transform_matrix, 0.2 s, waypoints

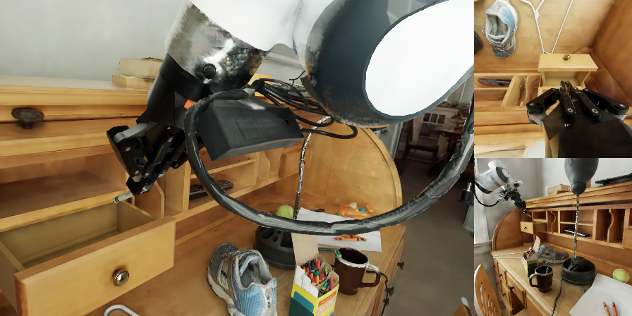R 644 235 316, 53 0 -85, 5 100 3, 6. Camera 359 468 451, 52 -82 -25, -83 -55 10
matrix: -0.847 0.048 0.530 0.644 0.057 0.998 0.001 0.235 -0.529 0.031 -0.848 0.316; gripper: 0.006

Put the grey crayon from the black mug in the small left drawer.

matrix: -0.843 0.057 0.534 0.699 0.049 0.998 -0.030 0.273 -0.535 0.001 -0.845 0.296; gripper: 0.000
